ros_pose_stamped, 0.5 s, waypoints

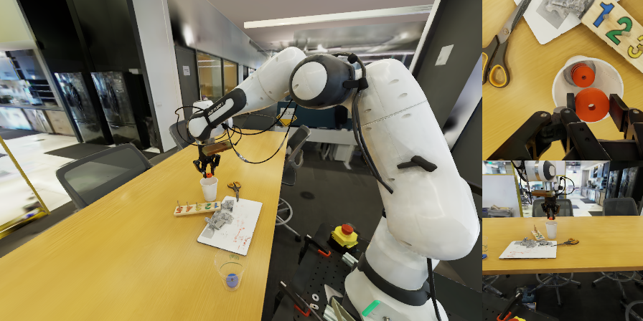R 703 11 147, 0 0 -100, 11 99 0, 37. Camera 106 448 565, 60 -68 -43, -75 -66 0
pose: {position: {x: 0.7031, y: 0.0114, z: 0.1472}, orientation: {x: -0.056, y: -0.998, z: 0.000, w: 0.002}}
gripper: {position: 0.0367}

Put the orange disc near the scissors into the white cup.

pose: {position: {x: 0.7032, y: 0.0116, z: 0.0899}, orientation: {x: -0.055, y: -0.998, z: 0.000, w: 0.002}}
gripper: {position: 0.0000}
